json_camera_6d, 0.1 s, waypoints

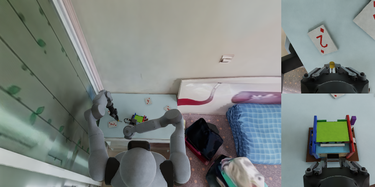R -38 313 1419, 17 10 98, 95 23 -19, 31. L -223 260 1464, 35 82 44, 31 -55 78, 13. Camera 1396, -2 -56 -83
{"right": {"position": [-0.038, 0.313, 1.419], "rotation": [0.245, -0.968, 0.055, 0.954, 0.231, -0.189], "gripper": 0.031}, "left": {"position": [-0.223, 0.260, 1.464], "rotation": [-0.883, 0.136, 0.450, 0.311, -0.550, 0.775], "gripper": 0.013}}

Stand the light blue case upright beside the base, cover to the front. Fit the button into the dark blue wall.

{"right": {"position": [-0.039, 0.313, 1.419], "rotation": [0.247, -0.967, 0.067, 0.955, 0.231, -0.187], "gripper": 0.040}, "left": {"position": [-0.213, 0.260, 1.463], "rotation": [-0.881, 0.132, 0.454, 0.316, -0.551, 0.772], "gripper": 0.001}}
